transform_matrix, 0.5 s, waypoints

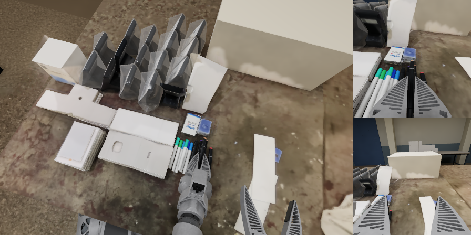R 329 -458 224, 87 -32 -37, -36 -93 -4, 119. L 464 -332 41, 73 -32 -61, -34 -94 8, 14. Camera 386 -205 710, 34 -7 -94, -8 -100 5
right matrix: 0.331 -0.357 0.873 0.329 -0.171 -0.933 -0.316 -0.458 0.928 -0.045 -0.370 0.224; gripper: 0.119
left matrix: 0.596 -0.340 0.727 0.464 -0.146 -0.937 -0.319 -0.332 0.790 0.084 -0.608 0.041; gripper: 0.014

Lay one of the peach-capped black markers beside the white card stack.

right matrix: 0.330 -0.358 0.873 0.329 -0.172 -0.933 -0.317 -0.458 0.928 -0.046 -0.370 0.225
left matrix: 0.598 -0.338 0.727 0.464 -0.144 -0.937 -0.317 -0.332 0.789 0.085 -0.609 0.077; gripper: 0.006
